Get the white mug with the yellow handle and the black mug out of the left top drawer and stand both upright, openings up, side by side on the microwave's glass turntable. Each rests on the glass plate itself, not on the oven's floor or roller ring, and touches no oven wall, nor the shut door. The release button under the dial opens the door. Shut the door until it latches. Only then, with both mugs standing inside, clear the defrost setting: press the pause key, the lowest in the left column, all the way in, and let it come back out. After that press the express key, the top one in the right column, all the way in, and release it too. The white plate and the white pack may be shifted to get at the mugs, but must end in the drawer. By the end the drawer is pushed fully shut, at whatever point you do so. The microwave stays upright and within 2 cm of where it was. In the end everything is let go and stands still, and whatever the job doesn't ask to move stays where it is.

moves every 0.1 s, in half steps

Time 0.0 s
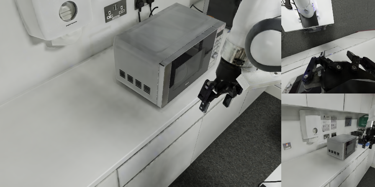C544 R554643377483598486413478456087e648583300

R497526525491508507500
R497552549480514515500
R496590587469526527500
R499620617460534534500
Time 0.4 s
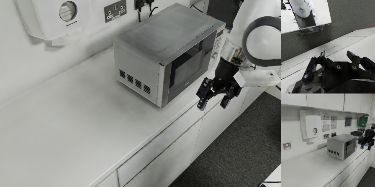C544 R554647382477596481412472462087e647582303

R507642636461540540500
R512650642466542543500
R522650642474544544500
R530648639482546543500
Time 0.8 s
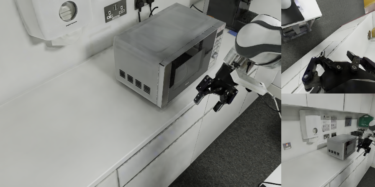C544 R556671404450581471416446492087e638578320

R544644637492550544500
R554642636500552542500
R563638630509554537500
R571634625515554532500
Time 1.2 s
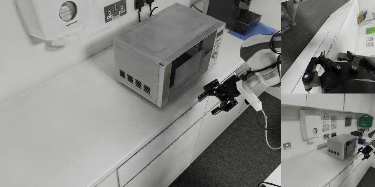C544 R563691423427567486432428514087e630578337

R574626619520552525500
R575620612522552523500
R572614607525552519500
R571610603526552514500
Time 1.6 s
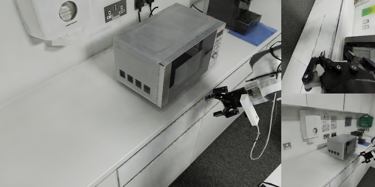C544 R573708439418556515448418523087e622582352

R565602598526552512500
R558594595526552512500
R547580590524550513500
R539572587524550513500
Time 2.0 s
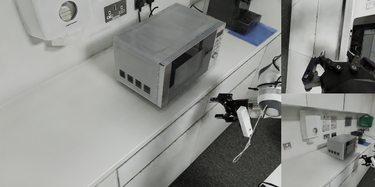C544 R582722451423548543460412527087e615589364

R525562577520544511500
R516552566518540510500
R508540555513534508500
R505530548511528508500
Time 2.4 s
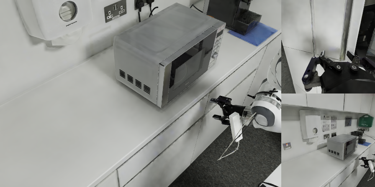C544 R584730459432541561470409528087e611596373

R505516534509518505500
R505506523507510503500
R507498517506506501500
R506492515506504501500
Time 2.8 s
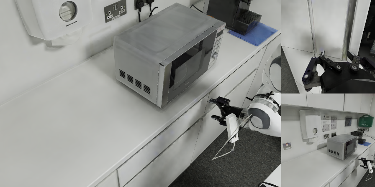C544 R584733461435540565473408529087e609598375

R504490514506504501500
R504492512506502501500
R503494508
R503496504
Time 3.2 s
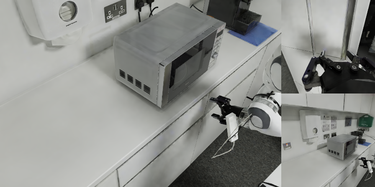C544 R585732463435538566473407527087e610598375

hold
hold
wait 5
R487510510
R475518520
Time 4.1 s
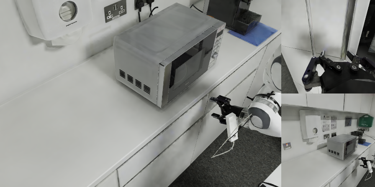C544 R584732463436537567474407526087e610599376

R466524527
R462530530
R466532529
R470530529
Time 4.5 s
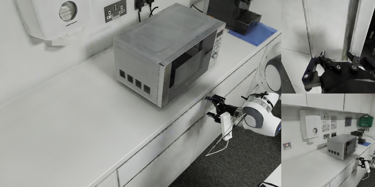C544 R579734467435536567475407526087e607601378

R473526526
R475524526
R479522523495500497500
R481522521493502495500
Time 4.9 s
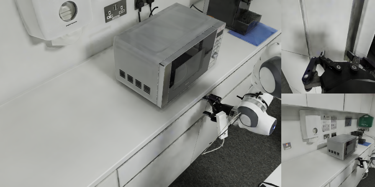C544 R576736470435535567475406525087e605604381

R488522512489502492500
R493522505486502488500
R498518500482502488500
R500516498480502487500
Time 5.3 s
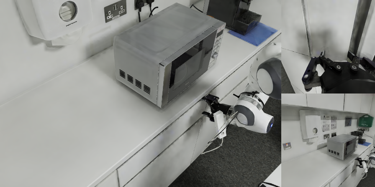C544 R575739471437540566471408528087e604605381

R503512495480502487500
R503508492480500487500
R503506490482500488500
R501506492485498492500
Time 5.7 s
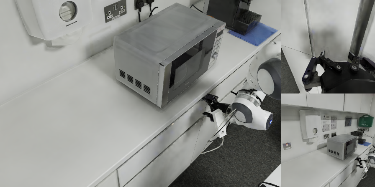C544 R576739471439545565468411532087e604604380

R501506492487498494500
R501506494489498494500
R513508480487498492500
R527508466484498488500
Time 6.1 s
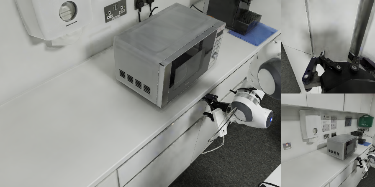C544 R576739471440548564466412534087e604603379

R542510452482498486500
R554510438482500486500
R570512423479500483500
R582512409477502481500
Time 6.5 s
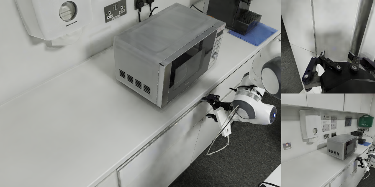C544 R579739468441554560461416538087e604601376

R596512393472502476500
R605512384468504472500
R613510375465504471500
R619508370465504469500
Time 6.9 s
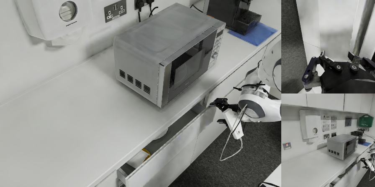C544 R591739457449569551450428548088e608594370

R622508363465504469500
R625506361465506471500
R625506359466506473500
R625506359468506472500
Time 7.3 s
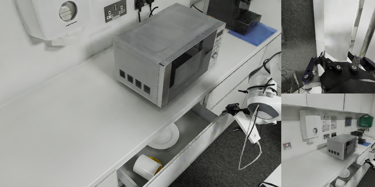C544 R605738442460582541441443557088e614588362

R625504359470504474500
R625504359470504476500
R623506359473506480500
R621506357475506481500
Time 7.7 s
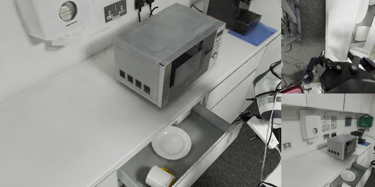C544 R619736428471590531435457563088e620583354

R618506362480506485500
R614508364484506488500
R600508379487506492500
R589508390489506494500
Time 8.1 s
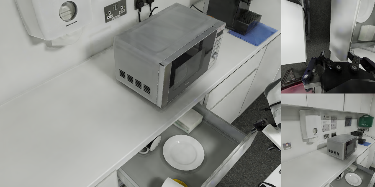C544 R631736416476593526433464565088e627580347

R573510405489506495500
R563510416491504495500
R545510435492504497500
R531510447493504497500
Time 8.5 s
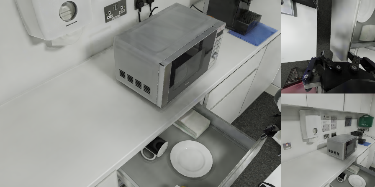C544 R640736408478594524433467566088e632579341

R520512459494504499500
R515512463494504499500
R513512466494504501500
R513512466494504501500
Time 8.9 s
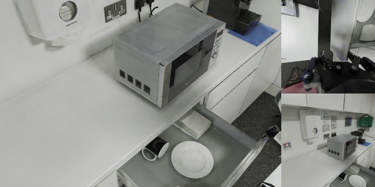C544 R640735407478595524433467567088e633579340

R503484475501502504500
R494458487505502509500
R474426504512492516500
R456398520522482523500
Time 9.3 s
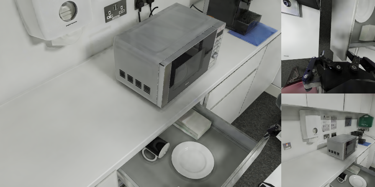C544 R641732407477594523431467565087e636578333

R425376541529458530500
R404366552531440536500
R401370555531432534500
R407378556529428530500
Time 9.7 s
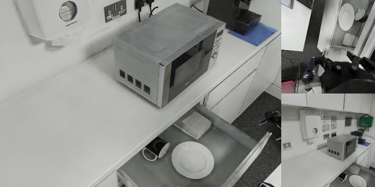C544 R632717414461588528424452544087e642578317

R424398547524434525500
R437416539519440521500
R455446523512458514500
R467470511508472511500
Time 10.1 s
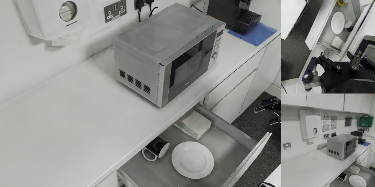C544 R623703422446581524420442516087e643579314

R478488499503482508500e494498513
R483494494499486506500e494498511
R485496494499490506500
R487496496499492506500
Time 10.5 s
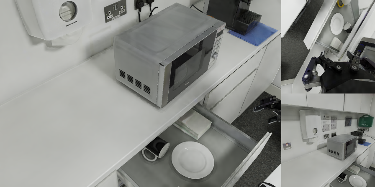C544 R622702422444580523420441512087e643579315

R490496497499494506500
R494498499499496504500
hold
hold
